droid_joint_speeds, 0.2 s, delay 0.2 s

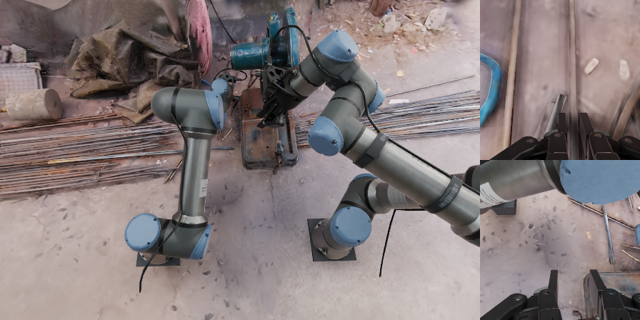R joints -37 -63 -110 -72 108 -34, 281 -47 530, 0 50 -87, 100 -1 0, 32. L joints -99 -149 -85 -6 88 2, 784 61 23, 49 -11 -86, -22 -98 0, 15. Camera -196 35 1200, 46 -2 -89, -3 -100 1

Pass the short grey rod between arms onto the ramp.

[0.00, 0.00, 0.00, 0.00, 0.00, 0.00, 0.64, 0.00, 0.00, -0.01, 0.03, 0.00, 0.01, 1.00]
